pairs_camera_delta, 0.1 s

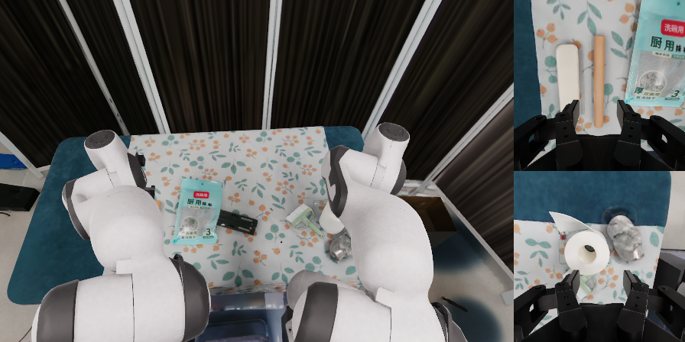R 303 90 968, -3 55 83, 14 83 -54, 52. L -382 104 993, -3 55 83, 100 -5 7, 45. Camera 1104, 3 -55 -83

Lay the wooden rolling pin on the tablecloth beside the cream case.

R: position x=+0 y=+0 z=+0 grip=-1 | L: position x=+0 y=+0 z=+2 rotation rx=-0.1 ry=+0.0 rz=-0.2 grip=+1
